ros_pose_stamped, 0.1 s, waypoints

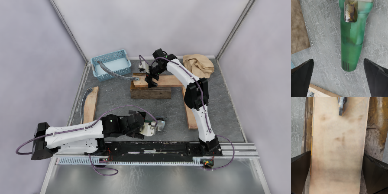R 431 20 116, -2 69 -73, 100 4 1, 85. L 136 90 132, 42 -41 -81, -87 9 -49, 86. Camera -113 13 855, 49 3 -87, 1 -100 -3
right_pose: {position: {x: 0.4306, y: 0.0196, z: 0.1156}, orientation: {x: -0.643, y: -0.671, z: -0.260, w: 0.262}}
right_gripper: {position: 0.0855}
left_pose: {position: {x: 0.1355, y: 0.0900, z: 0.1321}, orientation: {x: -0.601, y: 0.738, z: -0.306, w: 0.034}}
left_gripper: {position: 0.0862}

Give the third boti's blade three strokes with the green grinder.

right_pose: {position: {x: 0.4351, y: 0.0072, z: 0.1202}, orientation: {x: -0.663, y: -0.648, z: -0.255, w: 0.275}}
right_gripper: {position: 0.0862}
left_pose: {position: {x: 0.1339, y: 0.0933, z: 0.1372}, orientation: {x: -0.599, y: 0.746, z: -0.289, w: 0.030}}
